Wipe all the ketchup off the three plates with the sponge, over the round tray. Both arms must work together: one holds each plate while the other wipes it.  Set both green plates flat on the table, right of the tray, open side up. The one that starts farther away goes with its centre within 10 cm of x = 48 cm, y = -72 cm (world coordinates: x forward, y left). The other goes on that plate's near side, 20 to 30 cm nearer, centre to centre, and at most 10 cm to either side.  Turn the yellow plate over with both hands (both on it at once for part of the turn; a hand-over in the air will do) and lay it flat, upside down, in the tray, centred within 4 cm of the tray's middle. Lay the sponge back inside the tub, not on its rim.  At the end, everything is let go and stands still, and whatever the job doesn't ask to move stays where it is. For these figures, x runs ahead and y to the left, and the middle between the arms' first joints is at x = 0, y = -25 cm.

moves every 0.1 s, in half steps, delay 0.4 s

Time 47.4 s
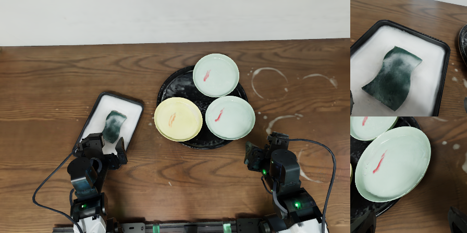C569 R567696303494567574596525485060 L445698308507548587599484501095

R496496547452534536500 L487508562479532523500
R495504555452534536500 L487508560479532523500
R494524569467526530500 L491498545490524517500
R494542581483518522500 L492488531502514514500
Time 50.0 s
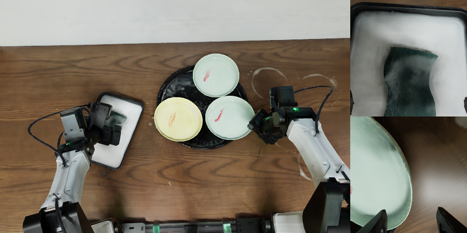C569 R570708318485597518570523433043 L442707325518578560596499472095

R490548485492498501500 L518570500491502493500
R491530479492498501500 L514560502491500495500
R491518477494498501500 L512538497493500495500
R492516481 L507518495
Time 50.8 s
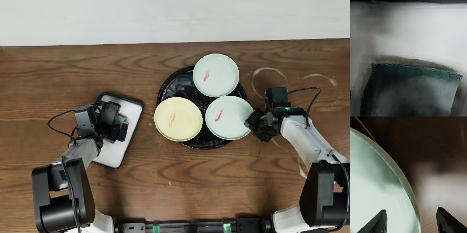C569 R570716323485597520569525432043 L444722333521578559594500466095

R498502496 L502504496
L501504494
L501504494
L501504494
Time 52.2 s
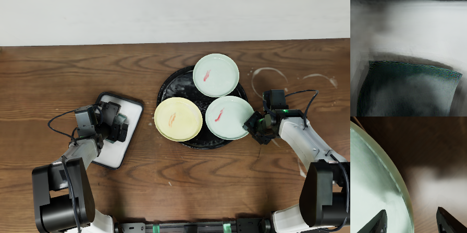C569 R569718320484597517570523432043 L445723333522578559594499467095

R500500500500502500460 L500500500502500500460
R500498500500502500483 L500500500500500500460
L500500500500500500460
L500500500500500500460
L498500500500500500460
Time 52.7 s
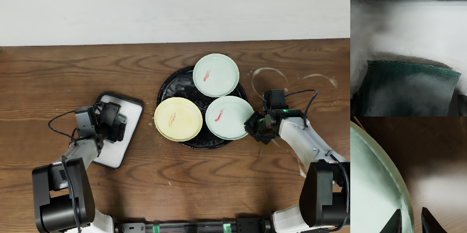C569 R569718320484597517570523433011 L445723333522577559594499466068

L500500500500500500460
R504474498 L502466502
R505450495 L506432501
R498418502504502500498 L507388507
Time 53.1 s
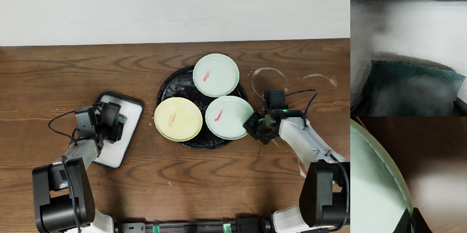C569 R568718320484597517570524433004 L445723333522577560594499466059

R493392523514502500498 L507350527512500503490
R458400551527502503498 L530328547523508505490
R423424564531502506498 L554330548525518505490
R400458560527504509498 L592366543522530501490
R397472561525508511498 L616394542522540499490
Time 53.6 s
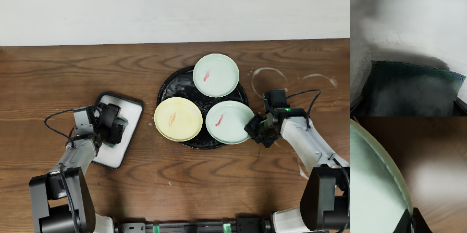C569 R568714315484598510570518431004 L446718328524582552594493467059

R400480560522512512498 L637422538520548498490
R404488558520512512498 L647440535518554498490
R439490544513512507498 L651458534516556496490
R474486531508512503498 L653468532514558496490
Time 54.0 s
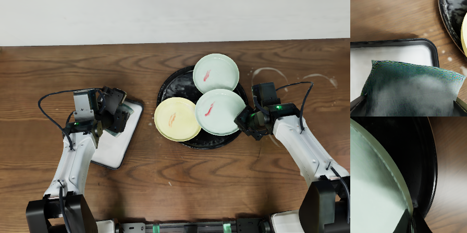C569 R555706322481596522571529436004 L456697333529579554590496457059

R497482529506510501498 L653466532514558496490
R500480530508506501498 L655460532518560496490
R499480528508504501498 L653462532517556494490
R499482526508504501498 L650468528517554494490
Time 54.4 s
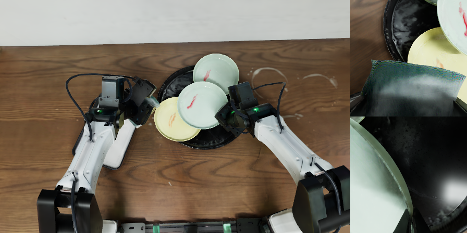C569 R541706327477593529568536437003 L481691338546575548574497433059

R501486522506502501498 L634484522514540496490
R500492514 L617498518512528497490
R499496506 L590516515508514497490
R500498502 L573526519508506497490
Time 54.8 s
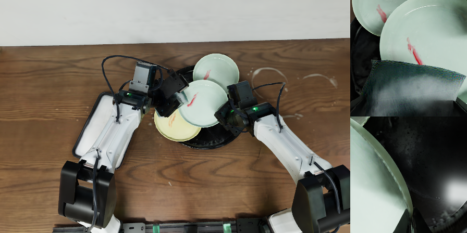C569 R541706328477593530567537435003 L505689343560572535552499414059

L549536520
L533542522
L521542522
L515544520
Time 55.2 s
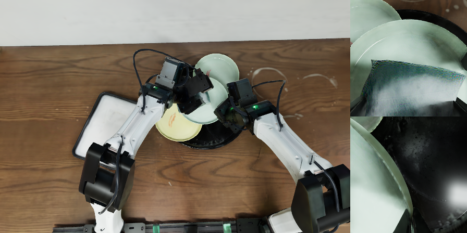C569 R541704330477592532566539436003 L524692344566570528538501407059

L509534511
L507520505
L504510503
L504508503
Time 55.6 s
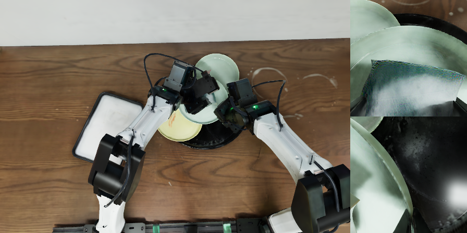C569 R541704330477592532566539436003 L529699347567568529537502407059

L504508503
L504508503
L504508503
L502506502
L502506502
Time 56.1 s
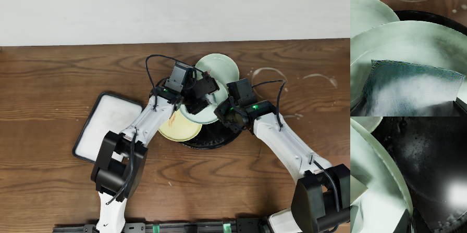C569 R541704330478592532566538436003 L529701348567568528537502407059

hold
hold
hold
hold
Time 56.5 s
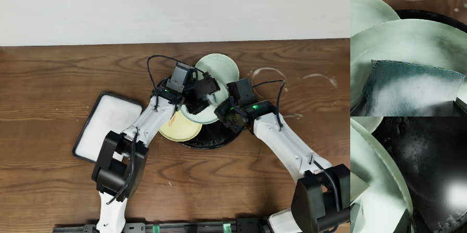C569 R541704330478592532566538436003 L530702348566569529538503408059

L495504525502500498490
L490508550502500496490
R494498499 L482514553
R490498497 L471520544
R485498496 L462522519
R485496496 L462520499
R488496497 L470522469
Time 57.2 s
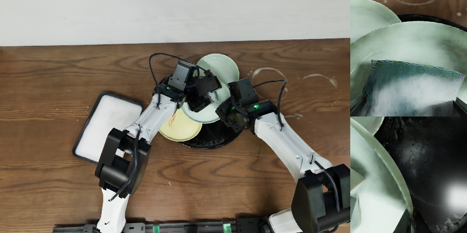C569 R543705331480592533566537435003 L532702351568567529537503407059

R488496497 L475522445
R490490501 L484516437499500508490
R497490506504502503498 L493516440497498508490
R503490510504506502498 L507518445493500509490
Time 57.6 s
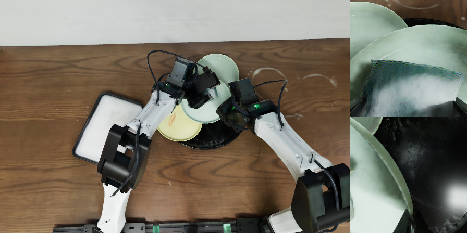C569 R543705331480593532566537434003 L531703353570565529537502407059

R505490511506508501498 L518520447489502509490
R505490509504506502498 L520518463487502508490
R503490508504506502498 L519514476487502508490
R501490508 L516510496489504505490
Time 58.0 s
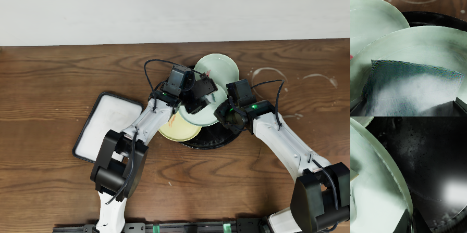C569 R541706329478593529568536437004 L529703349568566534539507408059

R502492502 L510514513491504505490
R504494498 L494516533493504505490
R503496496 L482514551495502507490
R501496494502494496498 L470512550499502506490
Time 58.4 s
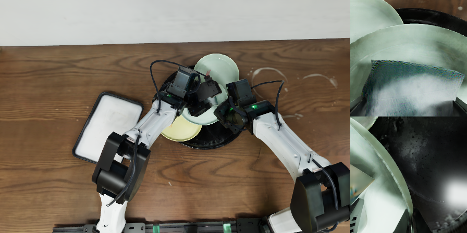C569 R541706330478592531566538435004 L531703348565569533540506408059

R497496494500492498498 L457512545501500506490
R497496494500492498498 L456516521503498508490
R497498494500494498498 L460522503503498508490
L475524475501498508490
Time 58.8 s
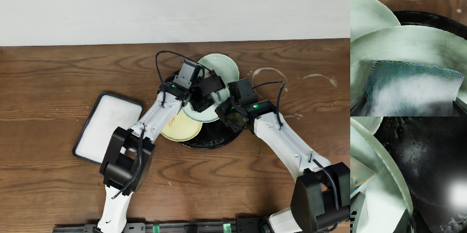C569 R542705331479592533563539433004 L534703351565571527537501407059

L486524451499498508490
R498496504 L483484456499496510490
R501496510 L482448466497496510490
R507496511504504500498 L476416467497500506490
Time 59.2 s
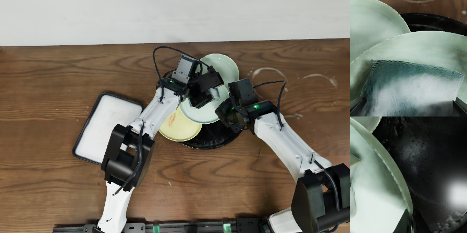C569 R542705330478592531565538434004 L533703353565571527536502407059

R510498513504506498498 L471384475
R511504507502506496498 L457378481510502497490
R510514501497506494498 L444374487515502494490
R534524478491512495498 L436390484517498492490
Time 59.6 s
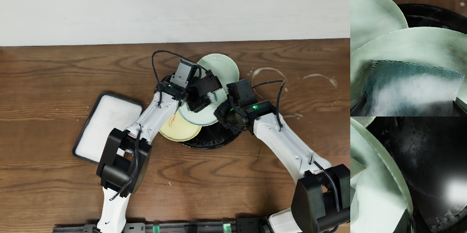C569 R540705329476592530567538436004 L530702349561574527538501408059

R558528461489520495498 L425408479517492492490
R597528432488532497498 L408432459515486492490
R626536410486542498498 L395444444511480493490
R641540400484548498498 L380448438509476495490
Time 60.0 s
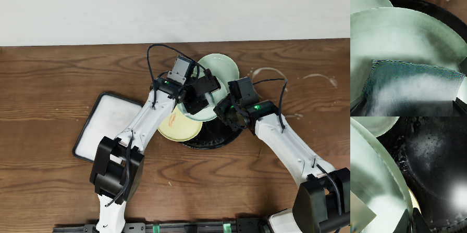C569 R539701332474590536566543438004 L525694344559578523538499408059

R641542396482548500498 L376446442511472495490
R636546393480548500498 L376448444511472495490
R632546389478546503498 L378454442511472495490
R626546390478544505498 L384460441509472495490
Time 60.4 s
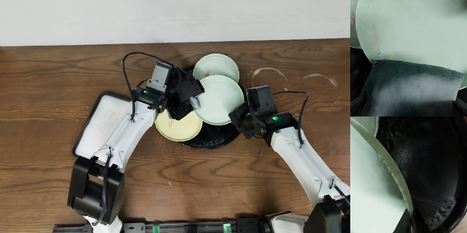C569 R554699324479589540554545429004 L511689337557576530546500411059

R622546391481542506498 L390464441510474497490
R614546392481538508498 L429470458508484497490
R608546392481534510498 L465474474508494497490
R598550398483530512498 L490480485508500497490
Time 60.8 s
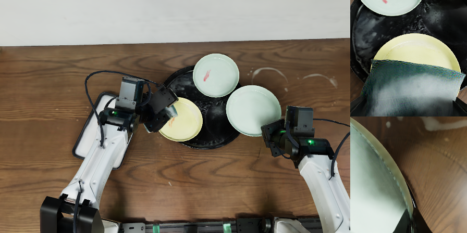C569 R579699311492590543530543415004 L491686328552575540560502420059

R589554403486526514498 L492482485506502497490
R570572413488516516498 L492480487508502497490
R555588423486506518498 L493478489508502497490
R535608437488496518498 L497480490508502497490
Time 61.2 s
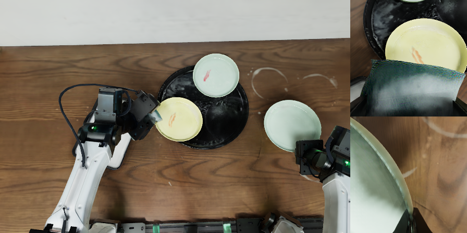C569 R604699296504591541502541409004 L480684323548575546567502426059

R522614447490490517498 L501486492
R497612460492488519498 L501496494
R476606471492488521498
R461594478492490521498
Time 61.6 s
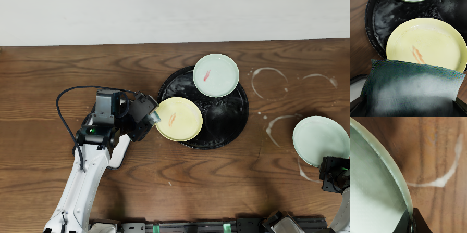C569 R624706283512592538486539409004 L479682322548573548567504426059

R457586481494492521498
R455568481494494521498
R453554481494496521498
R456544483494496521498
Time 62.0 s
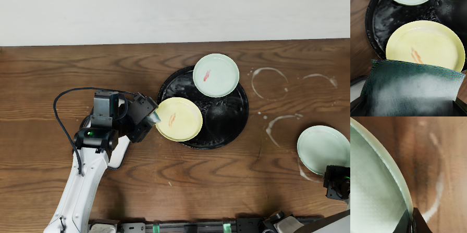C569 R629716280512592537488538408004 L479681322549573548567504426059

R458544483494496519498
R458542483494496519498
R458544483494498519498
R464534484494498517498
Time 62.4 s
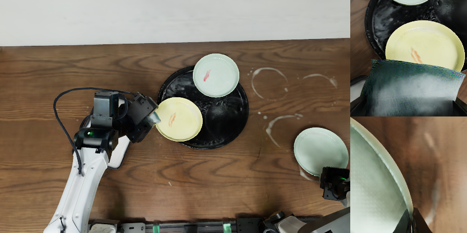C569 R629720280511592537490538408004 L479681321549573548567504426059

R479518492497500510498
R489510493
R491508493
R493506493
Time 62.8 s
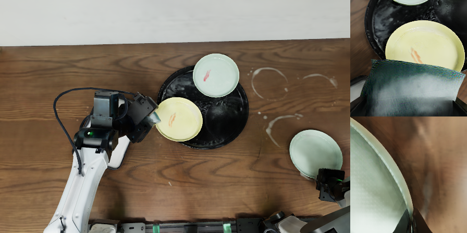C569 R626723278506593536489536408004 L479681321549573548567504426059

R495506495
R497506494
R498504496
R497504494
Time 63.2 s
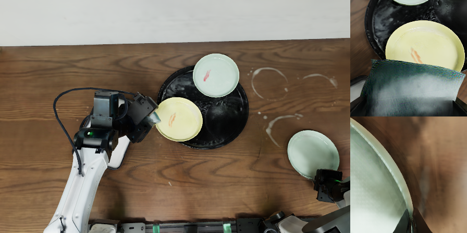C569 R625724278503593537488537408004 L479681321549573548567504426059

R500504496
hold
R500502498
R498502496
R500502498
R500500498500500500516
R500500500500500500516
R502488502502500500522
R509472509503500496512
R513440510505500495506
R518412512505500493500
R534380528512498484500
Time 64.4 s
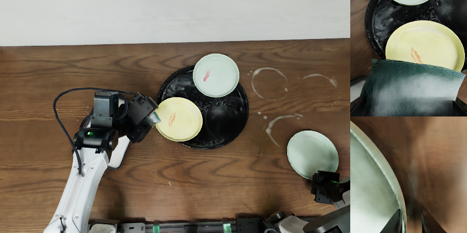C569 R623726277501594534487534407021 L479681321549573548567504426058

R543362539515498478500
R509388573517484478500
R474420606519472478500
R445446626520466481500
